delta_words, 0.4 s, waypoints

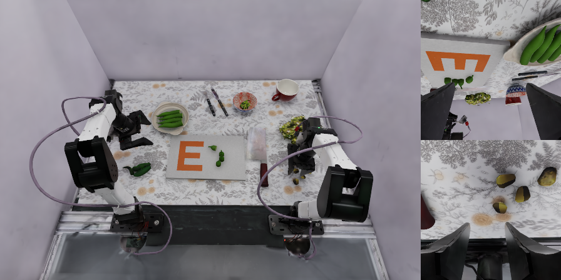R 330 871 389, -3 99 10, 99 4 -11, 44. L -272 801 532, 27 96 13, -22 -7 97, 92. Camera 934, -1 85 53, 100 2 0

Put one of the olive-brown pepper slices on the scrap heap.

R right 14 down 15 near 14 tipnear 2 cw 1 tipright 2 open 1 L open 1
